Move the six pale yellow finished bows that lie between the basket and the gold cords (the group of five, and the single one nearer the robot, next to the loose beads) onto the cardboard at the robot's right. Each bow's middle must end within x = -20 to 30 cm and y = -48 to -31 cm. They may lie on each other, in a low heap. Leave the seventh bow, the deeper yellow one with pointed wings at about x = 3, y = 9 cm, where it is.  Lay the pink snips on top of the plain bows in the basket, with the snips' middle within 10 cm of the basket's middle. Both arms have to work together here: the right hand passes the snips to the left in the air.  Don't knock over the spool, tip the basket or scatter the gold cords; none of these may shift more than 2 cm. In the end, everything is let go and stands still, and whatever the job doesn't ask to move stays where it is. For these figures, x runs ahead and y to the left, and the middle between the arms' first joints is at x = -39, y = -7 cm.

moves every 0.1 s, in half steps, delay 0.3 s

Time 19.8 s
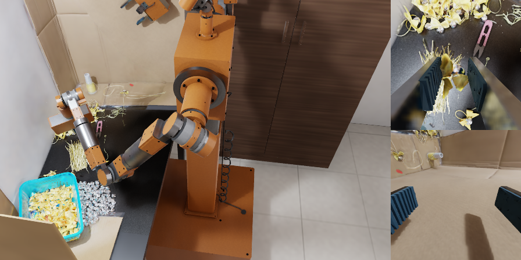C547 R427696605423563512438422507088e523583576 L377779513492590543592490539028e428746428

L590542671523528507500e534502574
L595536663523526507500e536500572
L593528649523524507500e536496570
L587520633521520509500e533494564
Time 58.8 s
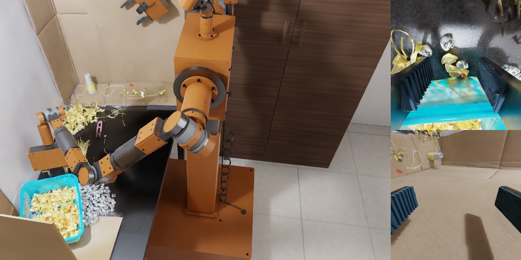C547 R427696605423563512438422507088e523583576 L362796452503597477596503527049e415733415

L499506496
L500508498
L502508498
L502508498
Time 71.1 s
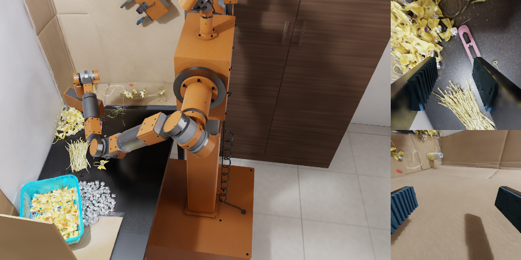C547 R427696605423563512438422507088e523583576 L373785516486597518588521457039e417729434

L443512304468522504500e486478387
L463504352476518501500e494480414
L480502412486510502500e497486450
L491500463494502501500e499494480
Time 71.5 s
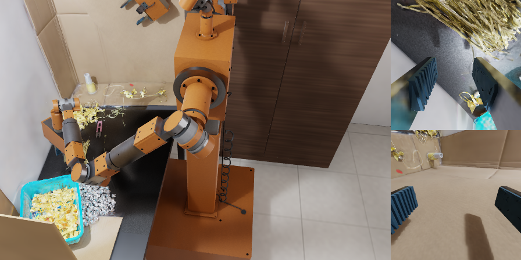C547 R427696605423563512438422507088e523583576 L355791465480598492575510434039e411726408

L499500494
hold
hold
hold
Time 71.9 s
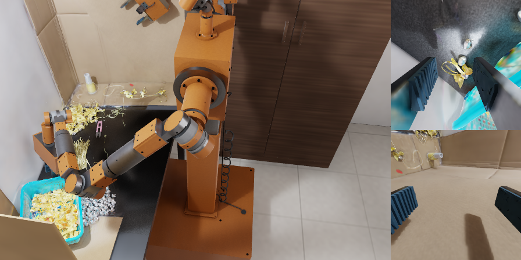C547 R427696605423563512438422507088e523583576 L354791457479597488573507432039e411724400

L497506494500494502500
L497510490499486504500
L497514490499482504500e521540517
L497514492499484504500e525548523
L503518495500486502500
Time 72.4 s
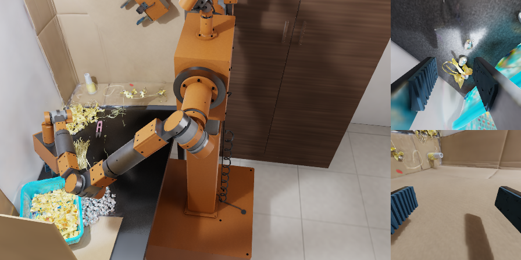C547 R427696605423563512438422507088e523583576 L353791456478597487576508435039e412726401

L501510496500490502500
L497508496500494502500e519530518
L497510496e523536521
L504516501502496498500
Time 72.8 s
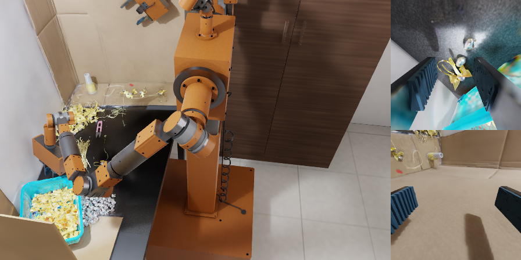C547 R427696605423563512438422507088e523583576 L353794455477596484581510442039e415732404

L500508500
L500506500
L498506498e512516511
L498508498e514520512
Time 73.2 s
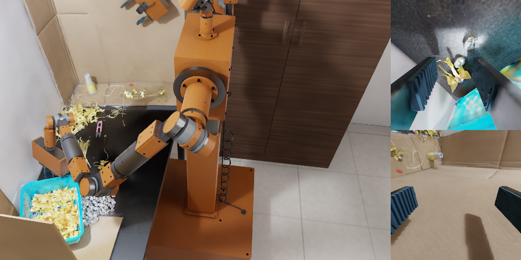C547 R427696605423563512438422507088e523583576 L353796454478596483583510445039e418737406

L502512502
L500510500
L498506500
L500506498
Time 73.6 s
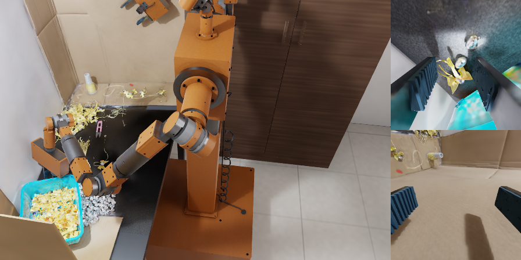C547 R427696605423563512438422507088e523583576 L352797454477596483583510445039e419739407

L500506498
L498508498e509512507
L498510500e509512509
L500510502
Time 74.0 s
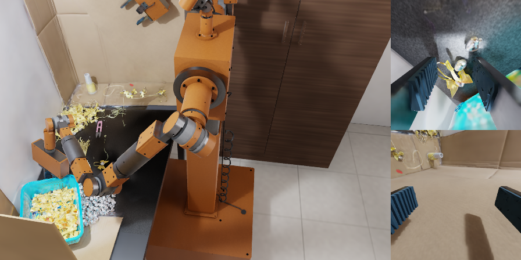C547 R427696605423563512438422507088e523583576 L351799453477596483583510445039e420739408

L500504500
hold
hold
hold
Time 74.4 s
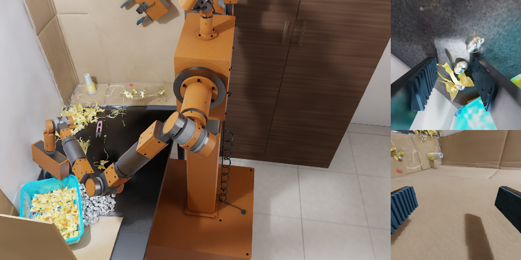C547 R427696605423563512438422507088e523583576 L351800453477596483583510445039e420740409

L500502500500500500494
L500502500500500500494
L500500500500500500487
L500500500500500500487
L500500500500500500487
L500500500500500500487
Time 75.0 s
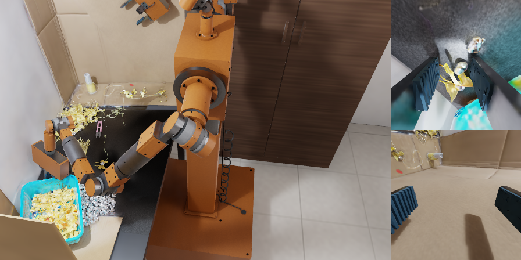C547 R427696605423563512438422507088e523583576 L351800453477596483583510445027e420740409

L500500500500500500489
L500500500500500500491
L500500500500500500493
L500500500500500500495
